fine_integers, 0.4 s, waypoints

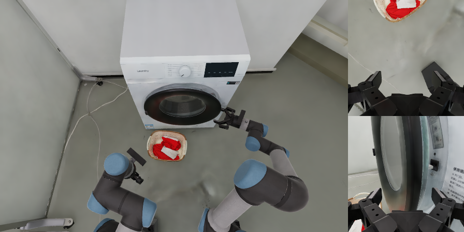R 684 -236 442, 47 86 -18, 88 -48 0, 85. L 329 258 570, 0 2 -100, -66 -75 -2, 85. Camera 224 58 1468, 41 -1 -91, -4 -100 0
68385,-23581,44239,-17285,-10229,-14471,8494,32868,25846,57032,-29242,10950,104,8497

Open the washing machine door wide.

68585,-22913,44125,-17336,-10254,-14473,8494,32860,25849,57020,-29242,10950,109,8498
